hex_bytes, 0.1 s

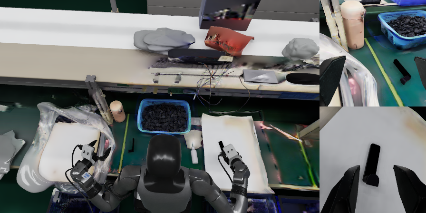R 371 980 318, -10 63 77, 86 -33 39, 40. L -268 904 317, 44 27 86, 90 -7 -44, 82. Camera 1074, 1 86 51, 100 -2 0

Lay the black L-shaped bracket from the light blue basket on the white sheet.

82B7DA8108478267D38198027F87F780B7FC801000
